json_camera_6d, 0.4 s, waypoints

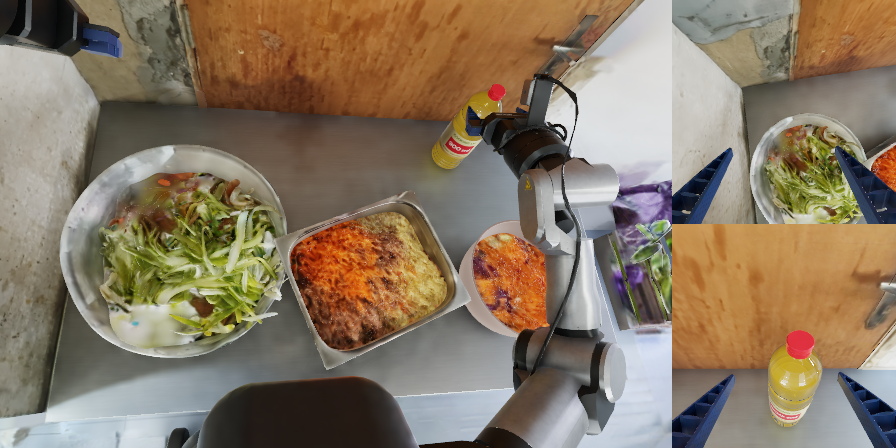R 324 -229 813, -7 -65 76, 100 0 10, 100. L -315 -213 471, -10 -21 97, 98 13 13, 101. Camera 886, 16 -36 -92
{"right": {"position": [0.324, -0.229, 0.813], "rotation": [0.061, -0.762, -0.644, 0.995, -0.002, 0.096], "gripper": 0.100}, "left": {"position": [-0.315, -0.213, 0.471], "rotation": [0.158, -0.968, -0.195, 0.983, 0.134, 0.127], "gripper": 0.101}}

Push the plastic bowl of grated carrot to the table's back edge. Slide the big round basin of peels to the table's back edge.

{"right": {"position": [0.288, -0.210, 0.778], "rotation": [-0.240, -0.723, -0.648, 0.958, -0.284, -0.038], "gripper": 0.101}, "left": {"position": [-0.315, -0.213, 0.471], "rotation": [0.158, -0.968, -0.195, 0.983, 0.134, 0.127], "gripper": 0.101}}
